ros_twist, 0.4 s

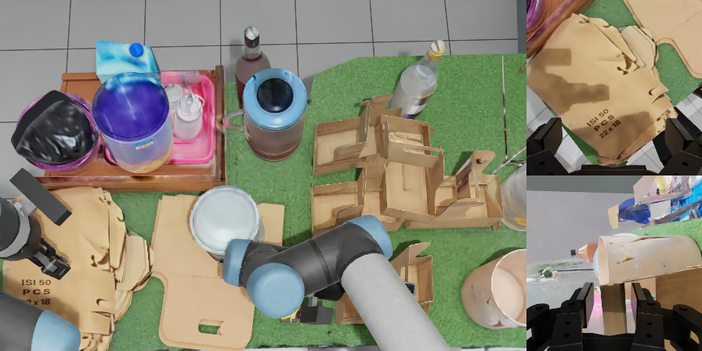R 261 -277 225, -15 -96 -24, 4 24 -97, 32. L 333 307 316, 3 -1 -100, -68 -73 -2, 85. Camera 154 -42 1351, 27 -1 -96, -2 -100 0

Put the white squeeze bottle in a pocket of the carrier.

right_twist: {linear: {x: 0.008, y: 0.046, z: 0.013}, angular: {x: -0.01, y: 0.01, z: 0.00}}
right_gripper: {position: 0.040}
left_twist: {linear: {x: 0.000, y: 0.000, z: 0.000}, angular: {x: 0.00, y: 0.00, z: 0.00}}
left_gripper: {position: 0.085}
